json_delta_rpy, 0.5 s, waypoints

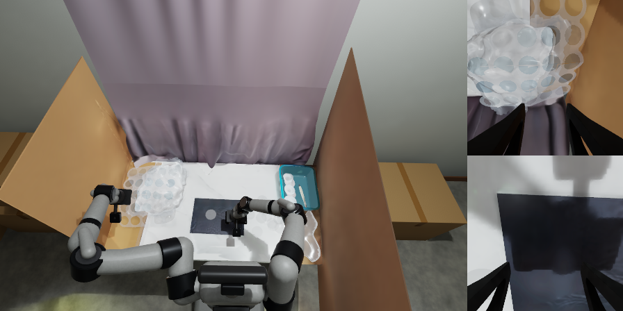R 363 -27 38, -1 0 -100, -1 100 0, 69. L 376 497 308, 34 8 -94, -2 100 8, 40. Camera -103 13 1387, 56 -2 -83, 0 -100 2

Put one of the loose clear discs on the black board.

{"right": {"position": {"x": -40.2, "y": -118.8, "z": -9.8}, "rotation": {"roll": 0.1, "pitch": -0.1, "yaw": -10.9}, "grip": 0.78}, "left": {"position": {"x": 0.2, "y": -0.1, "z": 0.2}}}
